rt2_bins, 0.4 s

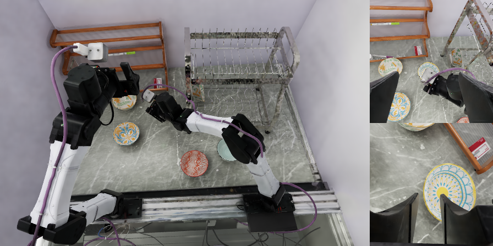R 419 140 108, 65 58 -49, 75 -56 34, 34. L 319 209 448, 96 -21 -19, -18 -97 17, 90. Camera -162 33 973, 50 -2 -86, -4 -100 -1

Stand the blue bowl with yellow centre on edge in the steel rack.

0 129 127 127 128 129 128 160 128 128 128 128 128 128 1
